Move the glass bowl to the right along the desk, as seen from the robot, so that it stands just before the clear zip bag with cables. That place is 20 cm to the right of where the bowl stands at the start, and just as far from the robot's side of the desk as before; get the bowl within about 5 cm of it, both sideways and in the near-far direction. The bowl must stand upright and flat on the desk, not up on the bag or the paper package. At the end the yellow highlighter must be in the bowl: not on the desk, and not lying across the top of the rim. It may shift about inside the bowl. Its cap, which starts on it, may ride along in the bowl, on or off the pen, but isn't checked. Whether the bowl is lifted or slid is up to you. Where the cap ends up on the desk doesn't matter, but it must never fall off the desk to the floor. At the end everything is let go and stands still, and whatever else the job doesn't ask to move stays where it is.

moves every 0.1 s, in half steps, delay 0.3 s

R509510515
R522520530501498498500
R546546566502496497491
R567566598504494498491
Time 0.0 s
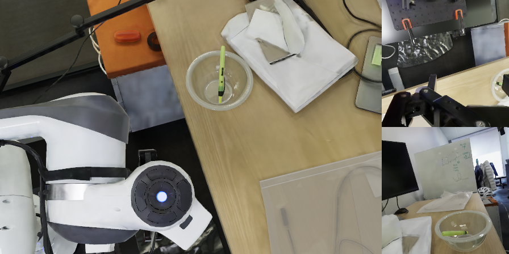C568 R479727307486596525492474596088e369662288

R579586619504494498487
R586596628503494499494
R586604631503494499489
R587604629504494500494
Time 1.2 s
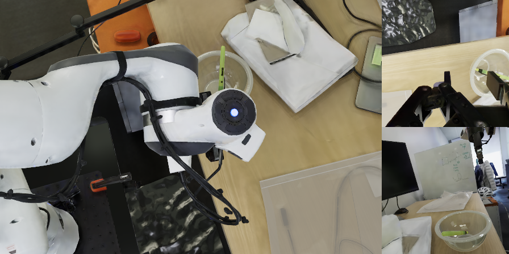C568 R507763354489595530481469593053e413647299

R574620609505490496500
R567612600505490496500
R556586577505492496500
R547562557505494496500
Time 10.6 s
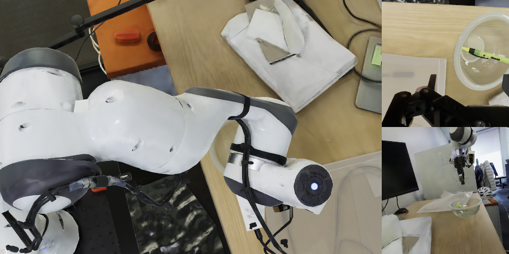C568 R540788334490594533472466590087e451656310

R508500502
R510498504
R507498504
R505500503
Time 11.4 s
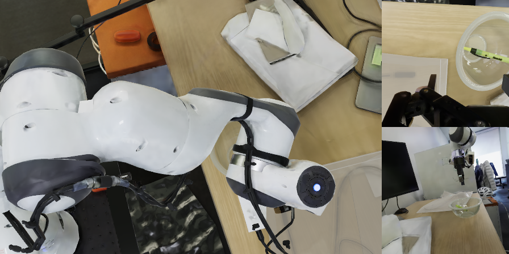C568 R541789334490594532472466590087e452656310

hold
hold
hold
hold
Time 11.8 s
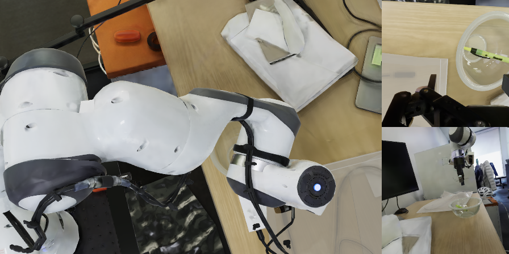C568 R541789334489594532472466590087e452656310

hold
hold
hold
hold
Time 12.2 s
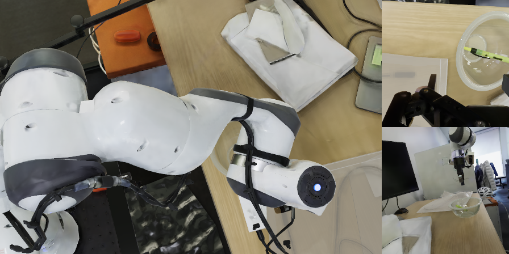C568 R541789334489594532472466590087e452656310

hold
hold
hold
hold
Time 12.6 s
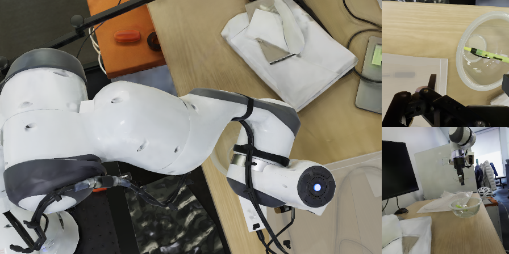C568 R541789334489594532472466590087e452656310

done
